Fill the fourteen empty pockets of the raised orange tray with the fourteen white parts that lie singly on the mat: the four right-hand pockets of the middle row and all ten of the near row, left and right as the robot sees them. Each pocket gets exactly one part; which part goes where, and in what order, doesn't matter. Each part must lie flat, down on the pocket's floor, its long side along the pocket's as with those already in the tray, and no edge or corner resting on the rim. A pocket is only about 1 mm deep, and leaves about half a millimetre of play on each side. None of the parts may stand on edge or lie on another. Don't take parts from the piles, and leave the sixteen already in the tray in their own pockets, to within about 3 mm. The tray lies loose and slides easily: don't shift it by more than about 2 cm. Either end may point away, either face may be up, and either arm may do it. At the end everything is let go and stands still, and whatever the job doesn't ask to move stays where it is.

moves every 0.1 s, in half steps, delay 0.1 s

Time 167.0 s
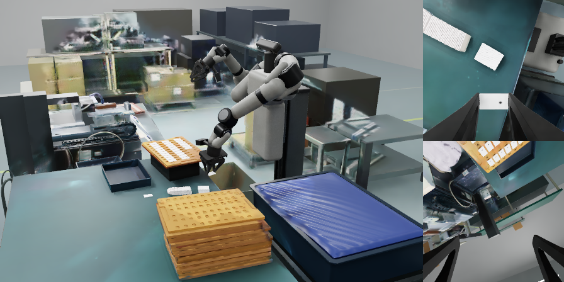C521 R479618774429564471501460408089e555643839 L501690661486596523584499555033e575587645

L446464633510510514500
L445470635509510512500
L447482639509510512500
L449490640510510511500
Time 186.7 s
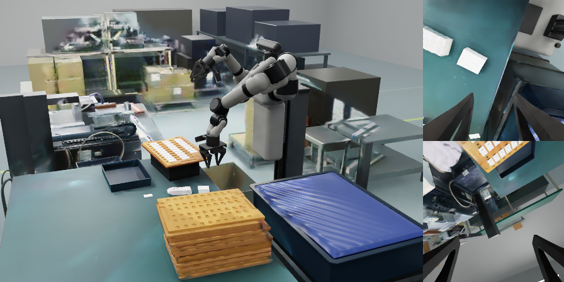C521 R479618774429564471501460408089e555643839 L507690667502600501582498558047e565584649

L531526381480486487500
L531528378480486487500
L536532381481488486500
L538532385482490487500
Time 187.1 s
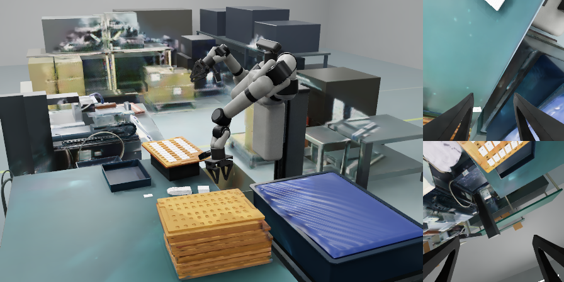C521 R479618774429564471501460408089e555643839 L516696642514598487575498566047e566586648

L533532386485492491500
L525530398488494493500
L525532407491496495500
L519534427
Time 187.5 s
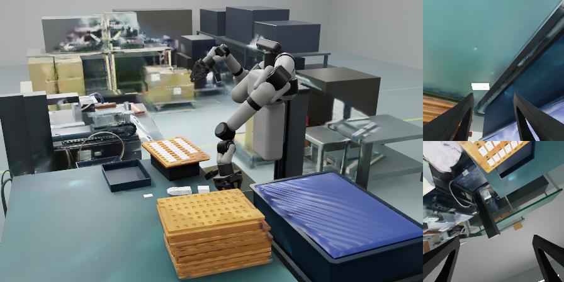C521 R479618774429564471501460408089e555643839 L525703619524594477569500572047e565591647

L517536438
L513536456
L508534468
L495526485
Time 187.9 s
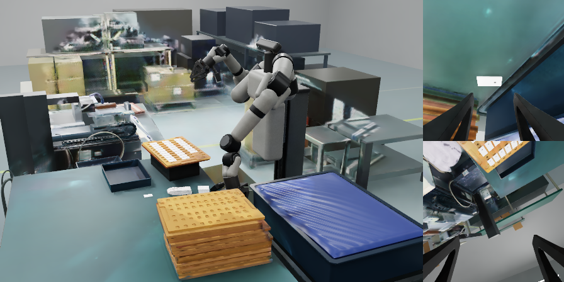C521 R479618774429564471501460408089e555643839 L532710607526594477568499573047e565596645

L484516492
L474504496500504504500
L473498498499504506500
L474496500500504504500
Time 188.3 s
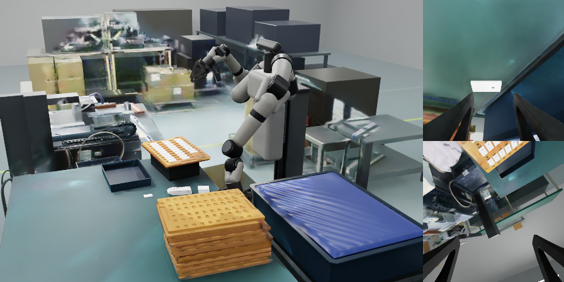C521 R479618774429564471501460408089e555643839 L534714606527593477568498573047e564598644

L477496500500504504500
L477496500500504504500
L478496498499504506500
L484496499
L489498498
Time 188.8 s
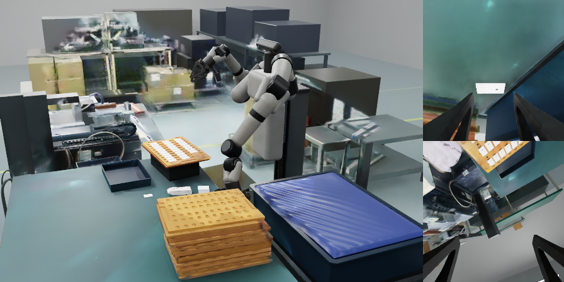C521 R479618774429564471501460408089e555643839 L532713606526594477569499573047e564598644

L494498499
L494498501
L497498501
L498500499
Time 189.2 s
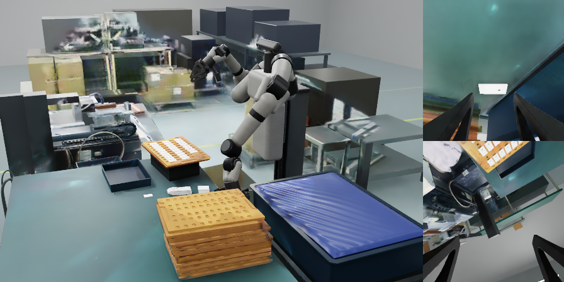C521 R479618774429564471501460408089e555643839 L531713606525594477569499572047e564598644

hold
L500506500
L503512499
L504514498
L507514497
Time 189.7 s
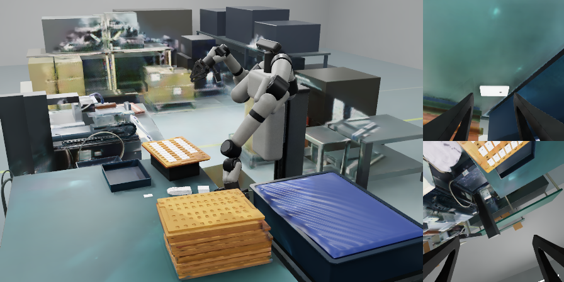C521 R479618774429564471501460408089e555643839 L531714606524594476570500572047e564599644

L504510498
L501508498
L502508501501500498495
L502506501501500498495
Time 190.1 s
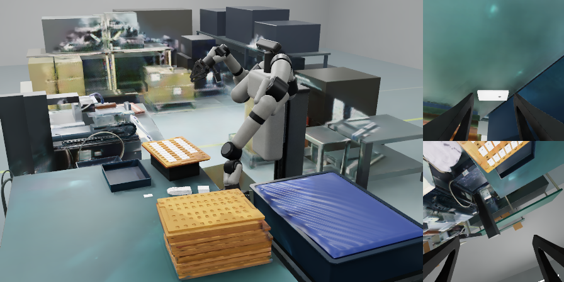C521 R479618774429564471501460408089e555643839 L531716606525594476569500572047e563600644

L502504501500500500495
L502504501500500500495
L502504501500500500495
L502504501500500500495
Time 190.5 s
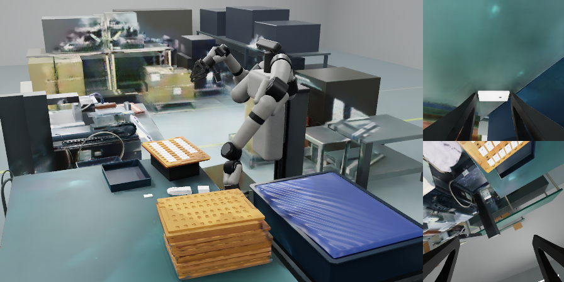C521 R479618774429564471501460408089e555643839 L531716605525594476569500572040e563600644

L502504501500500500495
L502504501500500500495
L500496504500500500495
L497486505500500500495
